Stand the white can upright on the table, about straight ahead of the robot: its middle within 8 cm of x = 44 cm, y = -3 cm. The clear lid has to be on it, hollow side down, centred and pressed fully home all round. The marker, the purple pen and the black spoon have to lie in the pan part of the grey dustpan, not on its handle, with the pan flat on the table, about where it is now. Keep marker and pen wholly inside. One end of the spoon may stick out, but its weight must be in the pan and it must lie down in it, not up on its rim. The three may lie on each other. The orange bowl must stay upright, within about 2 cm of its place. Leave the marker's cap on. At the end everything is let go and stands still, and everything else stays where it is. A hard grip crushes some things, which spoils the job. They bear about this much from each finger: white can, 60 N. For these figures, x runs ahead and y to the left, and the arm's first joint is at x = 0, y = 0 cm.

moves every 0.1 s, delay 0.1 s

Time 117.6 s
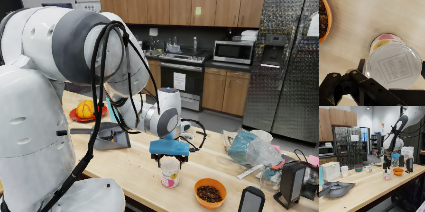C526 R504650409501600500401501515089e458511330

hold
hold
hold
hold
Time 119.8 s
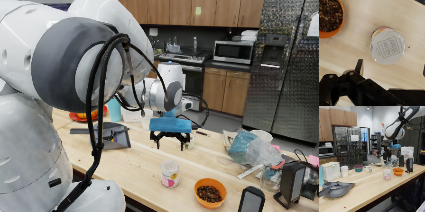C526 R505628410500600499401500515089e461510311

R499498498
hold
hold
hold
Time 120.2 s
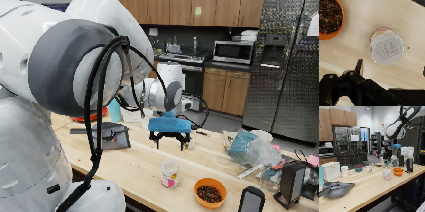C526 R504627409500600500401500516089e462510310

hold
hold
hold
hold
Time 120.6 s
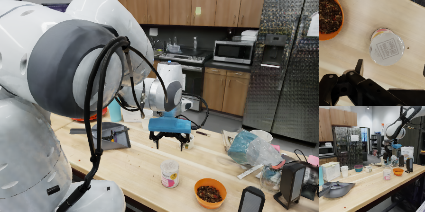C526 R504627409500600500401500516089e462510309

hold
hold
hold
hold
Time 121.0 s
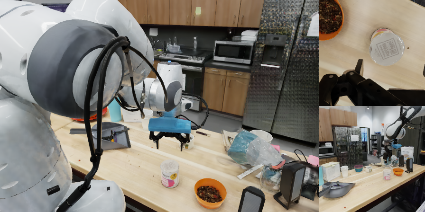C526 R504627409500600500401500516089e462510309

hold
hold
hold
hold
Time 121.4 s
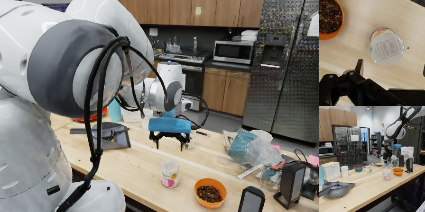C526 R504627409500600500401500516089e462510309

done
